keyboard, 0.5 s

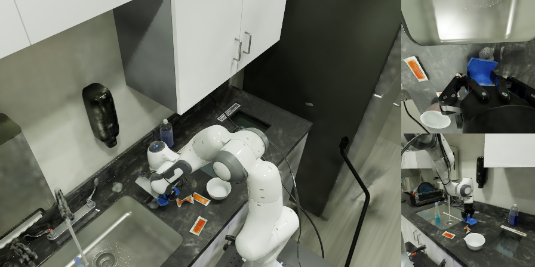R -170 1378 998, 1 100 1, -74 0 67, 60. Camera 1419, 0 70 72, 100 0 0

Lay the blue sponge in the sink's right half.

> a71 f9 s96 i1 q5 j1 x41
